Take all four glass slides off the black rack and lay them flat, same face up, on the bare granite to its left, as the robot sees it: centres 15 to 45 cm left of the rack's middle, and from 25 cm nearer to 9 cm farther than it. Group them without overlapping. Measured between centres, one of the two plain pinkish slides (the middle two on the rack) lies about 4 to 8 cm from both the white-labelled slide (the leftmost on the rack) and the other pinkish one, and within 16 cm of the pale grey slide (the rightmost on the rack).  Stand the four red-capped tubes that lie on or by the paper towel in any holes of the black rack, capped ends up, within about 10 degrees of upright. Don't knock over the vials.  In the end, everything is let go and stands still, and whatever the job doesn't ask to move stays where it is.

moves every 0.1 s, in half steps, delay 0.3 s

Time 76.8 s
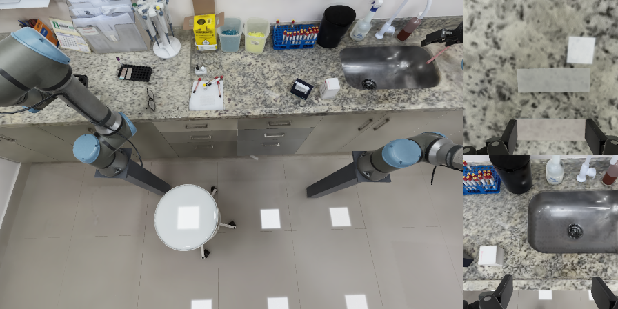C571 R690663421498588547600501501087 L295762420500600500512500401074

L502500499500500500514
L500498500
L500486500
L500474500
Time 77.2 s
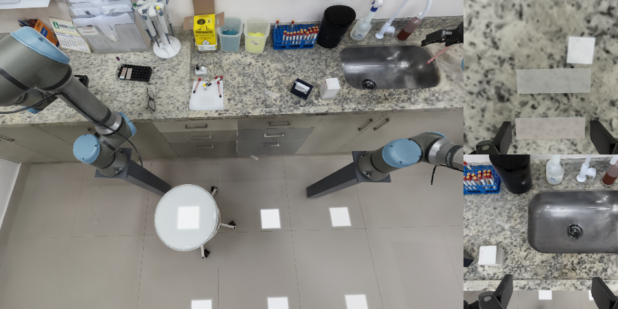C571 R690663421498588547600501501087 L295763420500600500512500401088

L499464503
L499474503
L499488503
L500498500
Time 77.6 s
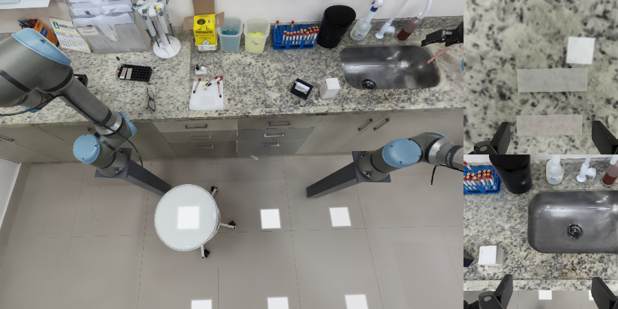C571 R690663421498588547600501501087 L295759419500600500512500401088

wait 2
L508498510
L528492541500502500500
L563486583500506500500
L603482619499510498500
